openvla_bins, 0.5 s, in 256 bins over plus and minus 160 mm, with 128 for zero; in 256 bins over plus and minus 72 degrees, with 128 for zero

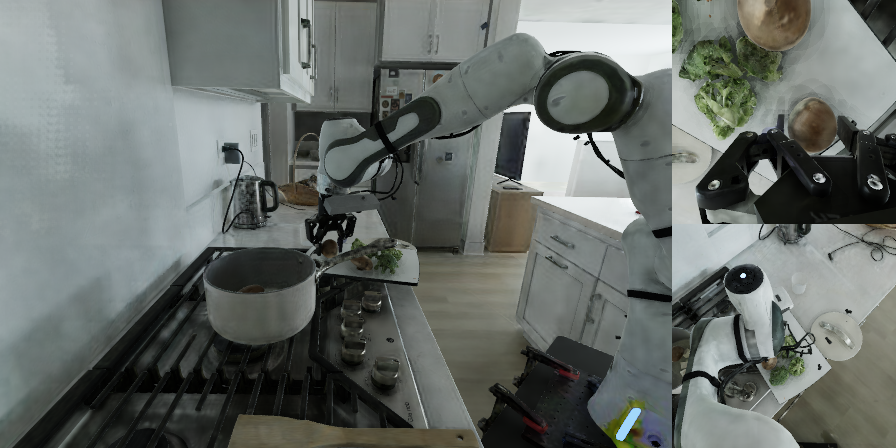R -19 72 923, -7 92 38, -88 12 -45, 58. Camera 421, 2 -95 -30

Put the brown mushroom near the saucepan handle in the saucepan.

129 120 125 128 128 128 144
